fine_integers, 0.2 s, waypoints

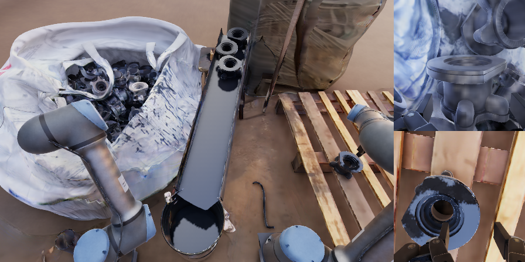R 414 -844 271, -2 3 -100, 17 -98 -3, 54. L 550 476 118, -26 -30 -92, -69 -61 39, 88. Camera -123 -14 1148, 63 0 -78, -2 -100 -2
41361,-84403,27076,-30970,-2665,246,5362,54976,47563,11816,25150,-11080,-1649,8757

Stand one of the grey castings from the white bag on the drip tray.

41345,-84400,27059,-30969,-2667,249,5389,54744,47048,10939,25357,-11153,-1644,8760
